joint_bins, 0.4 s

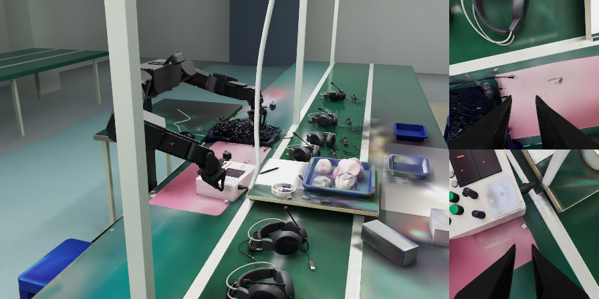R joints -70 64 100 -96 -66 25 35, 396 -279 91, 19 40 -90, 89 -46 -2, 27. L joints 30 -65 -39 114 66 28 -78, 380 353 158, 26 -5 -96, -17 -99 0, 40. Camera 954 -1725 812, -33 88 -34, 94 35 0

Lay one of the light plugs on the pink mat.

132 127 128 133 133 129 119 72 128 128 128 128 128 128 128 101
